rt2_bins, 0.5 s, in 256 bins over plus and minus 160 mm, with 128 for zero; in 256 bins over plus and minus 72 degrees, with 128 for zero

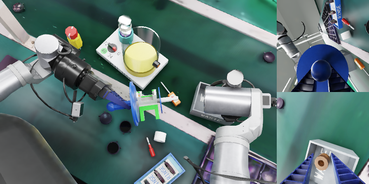R 573 -86 45, 46 -4 -89, -63 -72 -29, 44. L 293 101 143, 24 -96 -13, 29 20 -94, 22. Camera 188 -68 869, 21 24 -95, 75 -66 0

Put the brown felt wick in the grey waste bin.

0 128 128 140 128 128 128 148 128 128 128 128 128 128 255
